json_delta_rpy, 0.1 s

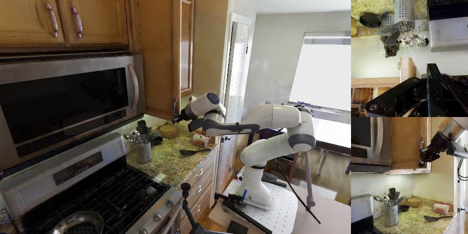R 446 248 521, 78 -11 -61, 15 99 1, 0. Camera -195 1074 985, 56 -73 -38, -79 -61 0

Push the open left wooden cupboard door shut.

{"arm": {"position": {"x": 1.7, "y": -14.7, "z": 0.1}, "rotation": {"roll": 0.1, "pitch": 0.1, "yaw": 0.1}}}
